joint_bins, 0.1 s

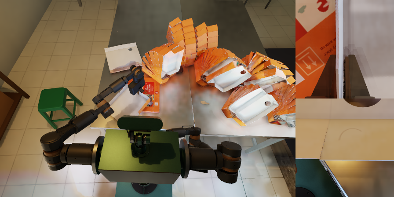R joints 137 -100 2 106 15 -91 -136, 291 58 54, 39 43 -81, 81 -58 9, 71. L joints -152 -114 137 -40 -33 93 77, 561 65 64, -6 -9 -99, -81 59 -1, 2. Camera -153 -34 1195, 51 2 -86, 4 -100 0

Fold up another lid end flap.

130 126 130 126 130 127 127 255 128 128 128 128 128 128 128 0
